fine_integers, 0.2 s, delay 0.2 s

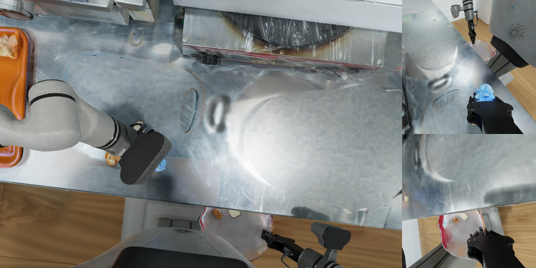R 10 -232 -62, 9 49 -87, -15 -86 -49, 4. L 206 86 73, -21 -34 -92, -85 53 0, 37. Camera 278 15 808, -2 -4 -100, 12 -99 4
981,-23238,-6186,-26169,2339,-611,398,20566,8600,7265,13353,-24249,2835,3707

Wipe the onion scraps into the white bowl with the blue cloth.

989,-23224,-6184,-26184,2348,-605,0,20667,11218,7244,13663,-24083,2918,0
